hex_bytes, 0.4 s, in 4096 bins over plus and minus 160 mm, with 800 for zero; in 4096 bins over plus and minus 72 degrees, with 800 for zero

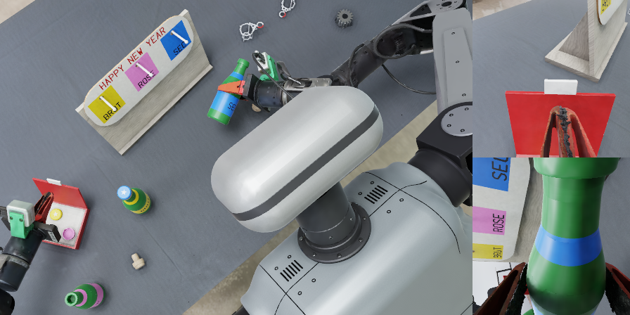R -11 942 378, -84 49 24, 49 87 -2, 51. L -401 940 140, 20 39 90, 98 0 -21, 0. Camera 1064, 0 97 24, 100 0 0

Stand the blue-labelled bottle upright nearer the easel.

5B37958658BB85853DE05800800800800800800FFF
